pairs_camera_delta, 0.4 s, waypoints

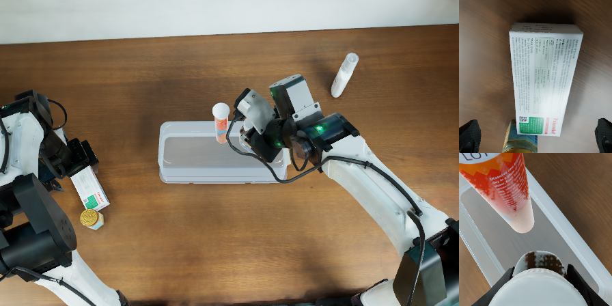R 43 -41 816, -49 -3 87, 58 -75 31, 33. L -353 55 877, 7 49 87, 83 -51 22, 78. Camera 909, 0 -36 -93

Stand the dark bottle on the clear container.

R: position x=-4 y=-10 z=-8 rotation rx=+1.6 ry=-1.0 rz=+0.4 grip=-6 | L: position x=-6 y=-12 z=-4 rotation rx=+2.5 ry=-0.4 rz=-0.9 grip=+1
